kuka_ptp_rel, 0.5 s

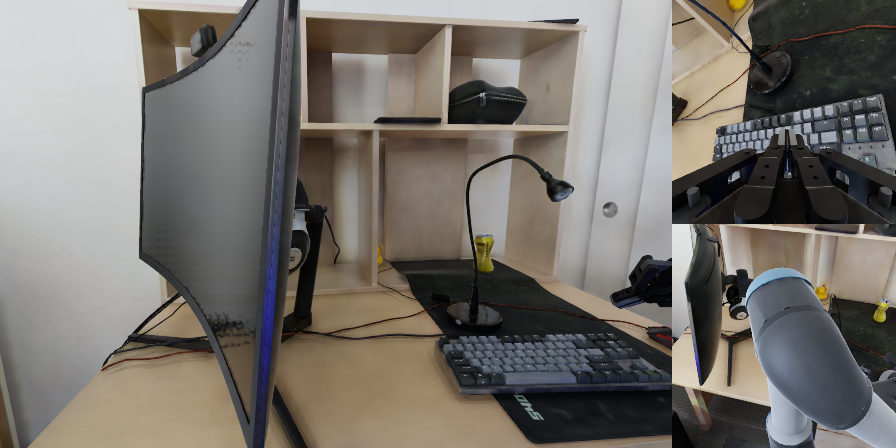R joints -243 -92 144 -144 -40 -46, 436 -152 159, 69 32 -65, -8 -86 -50, 1. Camera 22 393 375, 97 -16 -18, -16 -99 -1

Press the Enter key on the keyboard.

PTP_REL {A1 -0.09, A2 0.02, A3 0.13, A4 -0.04, A5 0.01, A6 -0.13}
GRIP(0.1)
